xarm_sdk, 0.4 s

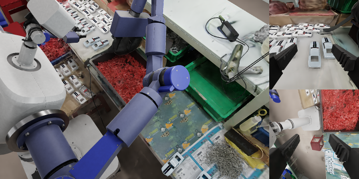R 414 -11 439, -39 4 -92, 91 -16 -39, 54. L 422 517 122, 89 1 -46, 0 -100 -2, 64. Camera 111 -485 1023, 31 40 -86, 80 -61 1
right.set_servo_cartesian([414.4, -11.0, 439.4, -157.2, 1.5, 80.7])
right.set_gripper_position(560)
left.set_servo_cartesian([421.6, 517.3, 122.2, -178.0, -62.3, -1.7])
left.set_gripper_position(666)

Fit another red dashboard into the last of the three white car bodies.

right.set_servo_cartesian([436.3, -12.1, 396.2, -159.7, 1.1, 78.7])
right.set_gripper_position(553)
left.set_servo_cartesian([421.2, 517.3, 121.8, -178.0, -62.3, -1.7])
left.set_gripper_position(664)
